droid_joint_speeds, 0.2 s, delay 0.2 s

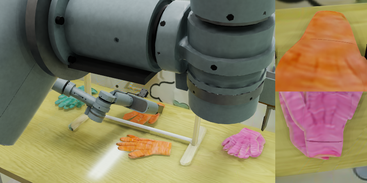R joints 55 103 67 59 -145 -45 -7, 587 -359 99, 2 0 -100, 17 99 0, 88. L joints -4 91 11 -65 11 62 -101, 627 14 23, 84 -10 -53, -12 -99 0, 79. Camera -339 -455 671, 77 42 -48, 48 -88 0

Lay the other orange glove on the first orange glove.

[0.00, 0.00, 0.00, 0.00, 0.00, 0.00, 0.00, 0.00, 0.01, -0.03, 0.01, -0.19, 0.09, 0.21, -0.02, 0.12]
